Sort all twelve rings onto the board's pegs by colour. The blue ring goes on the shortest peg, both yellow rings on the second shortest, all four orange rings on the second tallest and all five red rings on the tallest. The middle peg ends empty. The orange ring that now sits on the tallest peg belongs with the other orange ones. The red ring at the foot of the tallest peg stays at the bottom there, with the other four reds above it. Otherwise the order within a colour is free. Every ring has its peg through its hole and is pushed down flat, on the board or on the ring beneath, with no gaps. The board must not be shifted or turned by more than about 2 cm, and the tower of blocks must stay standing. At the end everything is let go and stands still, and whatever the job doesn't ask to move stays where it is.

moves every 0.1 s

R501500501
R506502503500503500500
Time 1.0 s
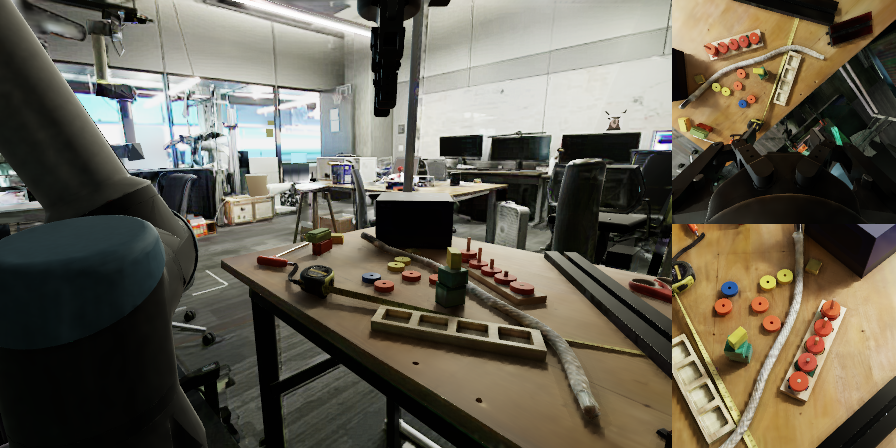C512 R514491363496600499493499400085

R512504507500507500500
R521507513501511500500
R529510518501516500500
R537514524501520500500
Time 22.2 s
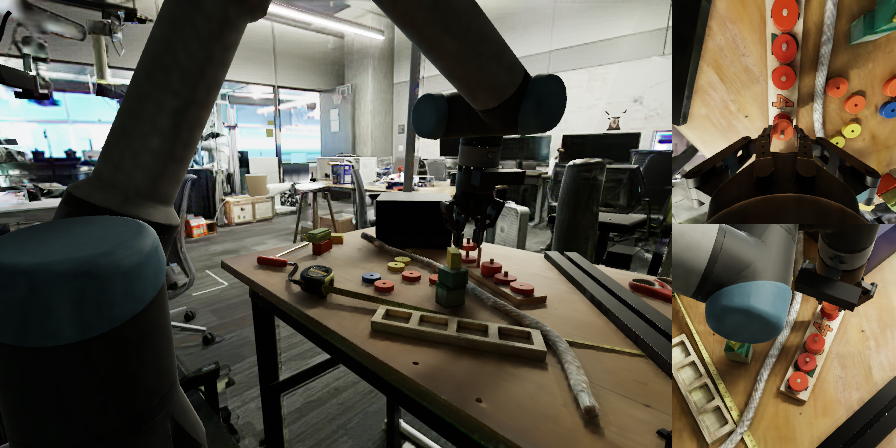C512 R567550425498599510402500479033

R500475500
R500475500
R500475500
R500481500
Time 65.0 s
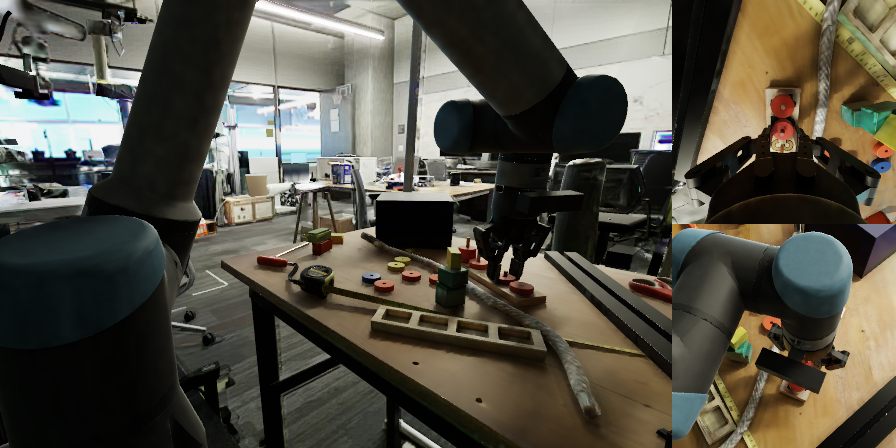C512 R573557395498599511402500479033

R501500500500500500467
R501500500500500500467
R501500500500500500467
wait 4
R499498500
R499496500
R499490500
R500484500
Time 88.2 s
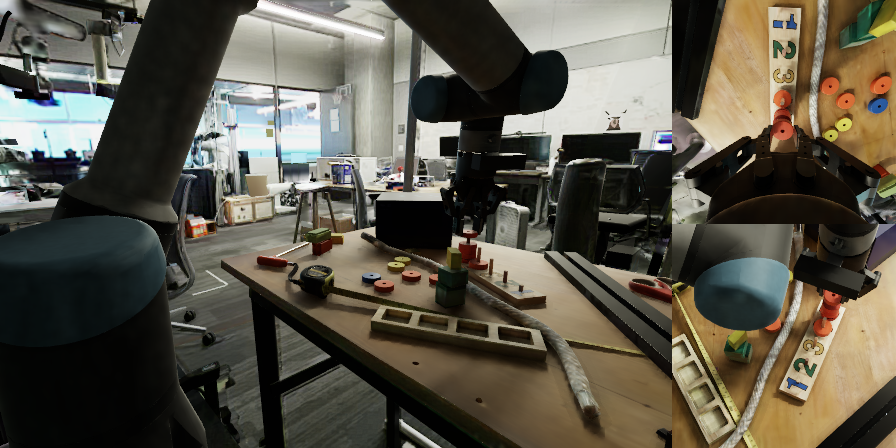C512 R567544425498599511402500479033

R500504500
R500504500
R500503500
R500503500
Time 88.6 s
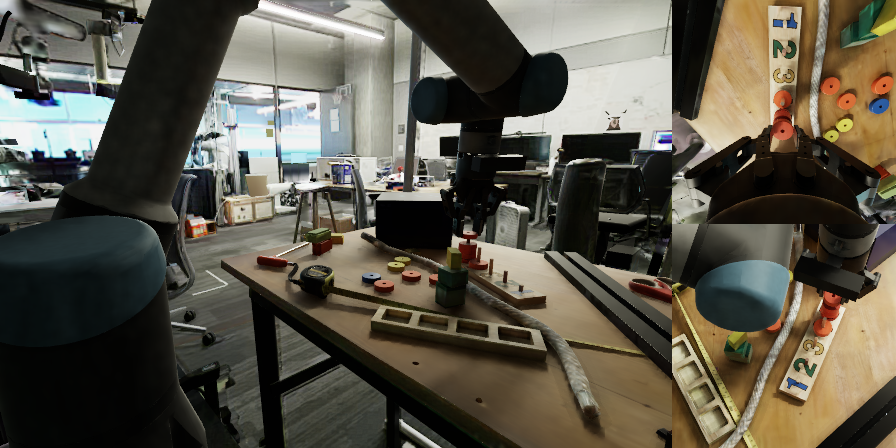C512 R567545425498599511402500479033

R500503500
R500503500
R500503500
R500503500
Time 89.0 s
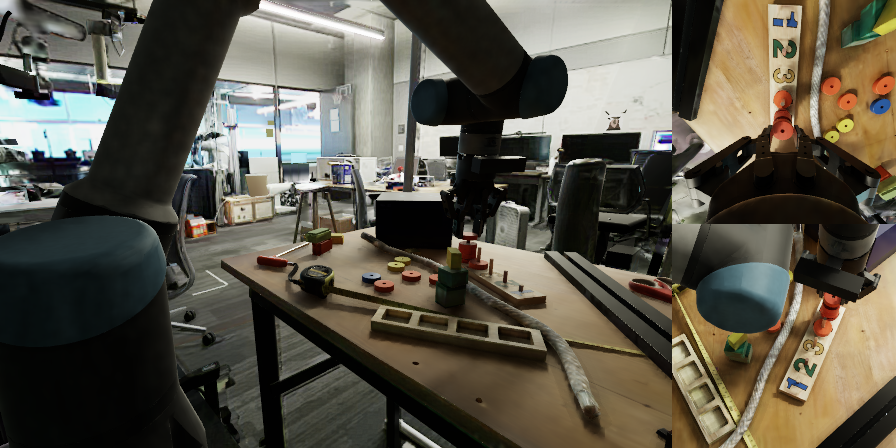C512 R567545425498599511402500479033

R500502500
R500501500
R501501500
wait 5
R500500500
R500501501
R500503501
R500504501
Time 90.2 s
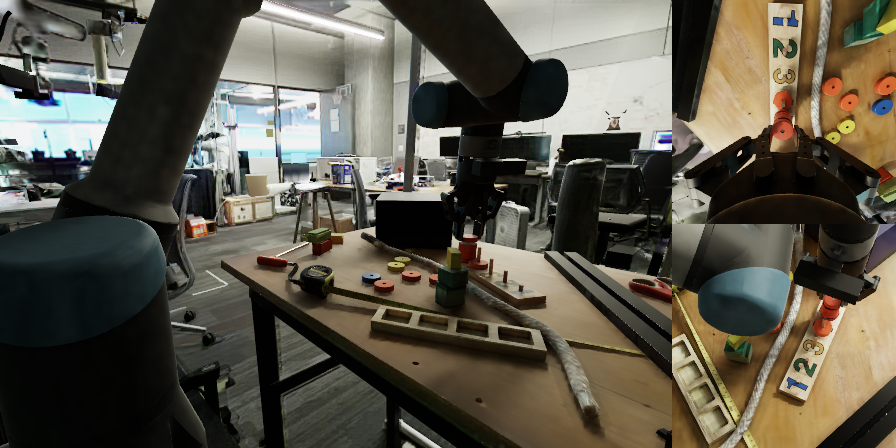C512 R567546425498599511402500479033

R500504500
R499504500
R499503500500500500514
R499502500500500500512
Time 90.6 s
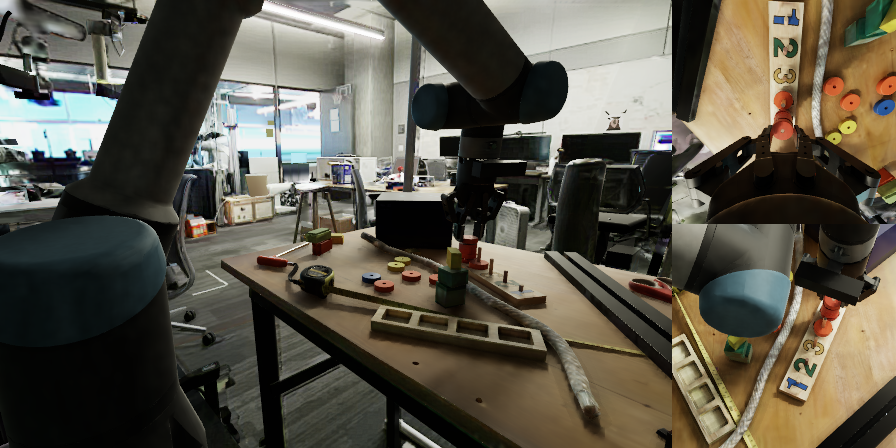C512 R567547425498599511402500479033

R499502500500500500512
R499502500500500500512
R499502500499500501512
hold
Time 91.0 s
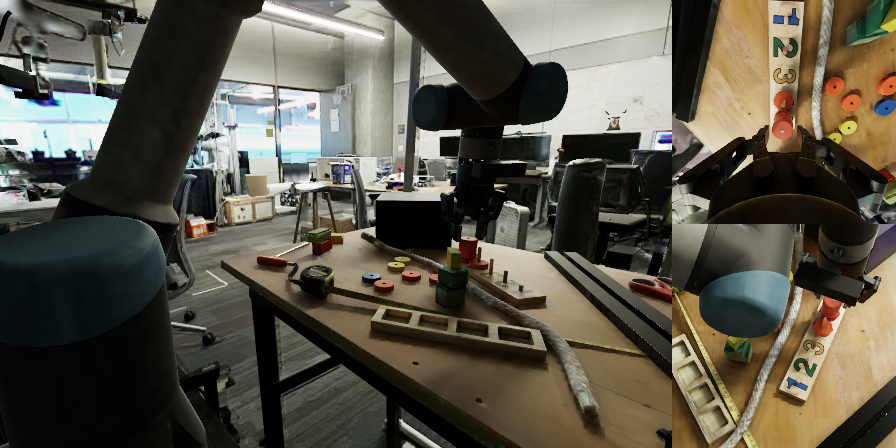C512 R567547425498599511402500479045

hold
hold
hold
hold
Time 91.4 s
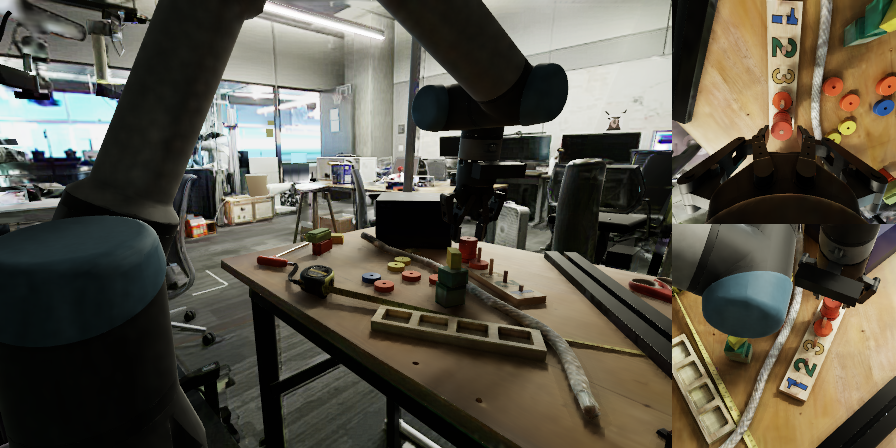C512 R567548425497599510402499479045

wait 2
R500493500
R500487500
R500482500
R500477500
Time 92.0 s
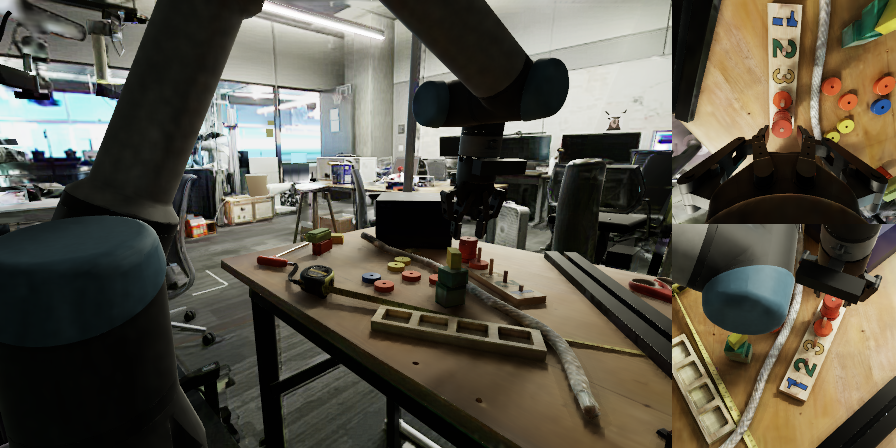C512 R567546425497599510402499479045

R500480500
R500485500
R500490500
R500493500
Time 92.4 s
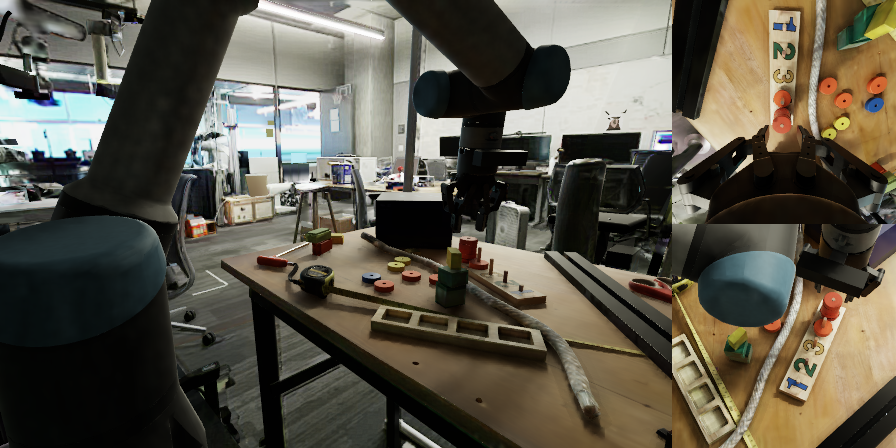C512 R567542425497599510402499479045

R500496500
R500498500
hold
hold
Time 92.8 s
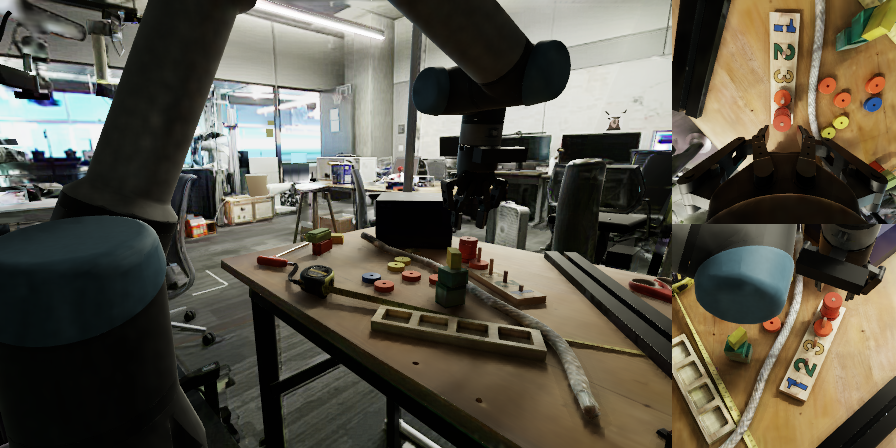C512 R567541425497599510402500479045

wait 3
R495502497
R481504489
R462507477
R439511463
R419516451
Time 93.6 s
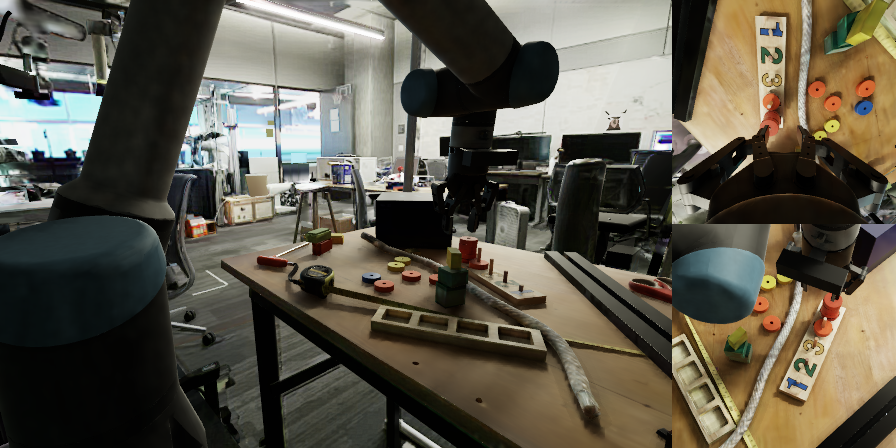C512 R559543421497599510402500479045

R403522441
R395527436499500499500
R395529436
R405529442
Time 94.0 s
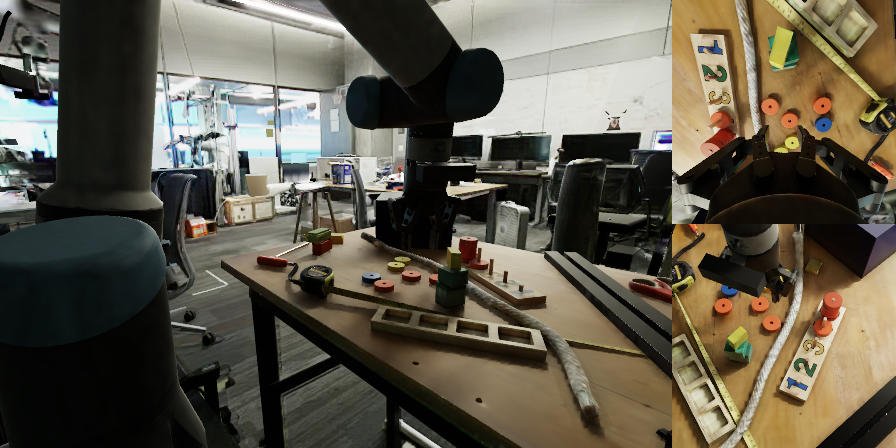C512 R535548406498599510402500479045

R425524454
R450517469
R470510482
R484506490
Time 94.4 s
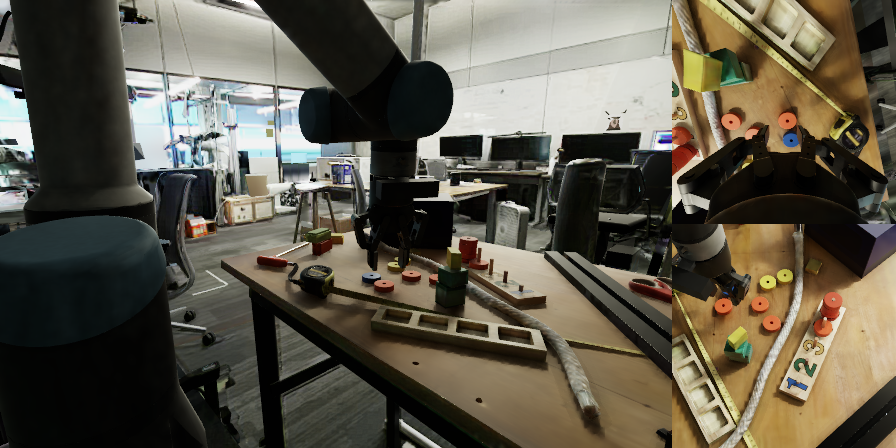C512 R521553398498600510402500479045

R492503495
R496502498
R498501499
hold
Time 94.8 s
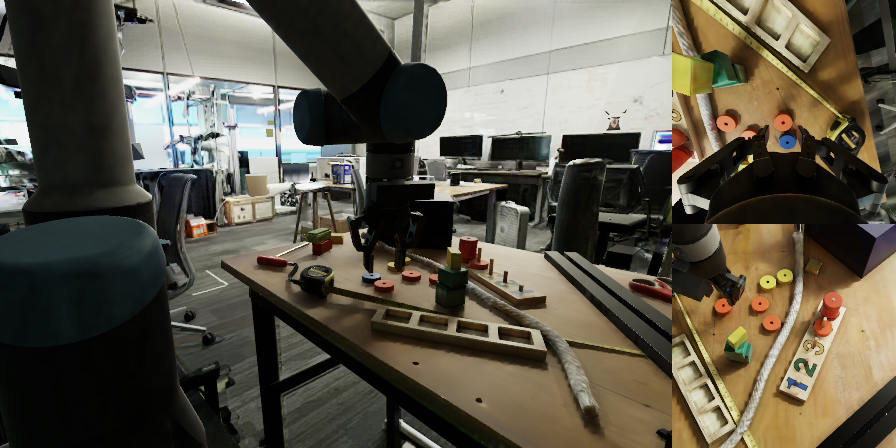C512 R520553397498600509402500479045

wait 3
R501505500
R501511500
R501512500
R500515500
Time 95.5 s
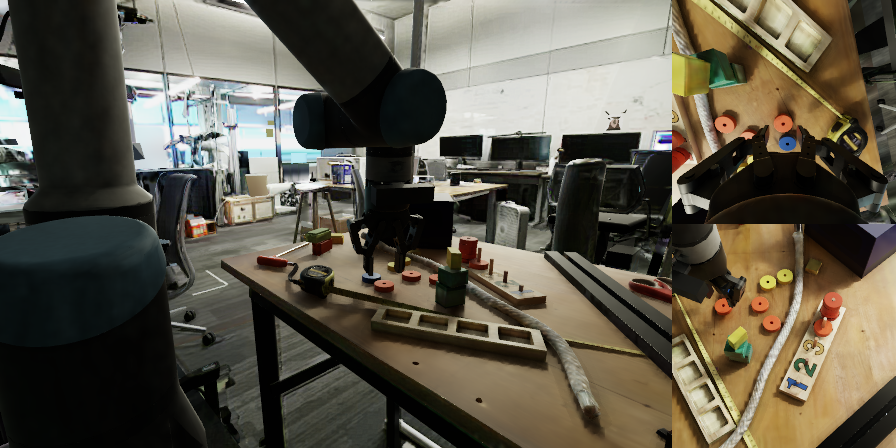C512 R520555397499600509402501479045

R500516500
R500513500
R500512500
R500512500
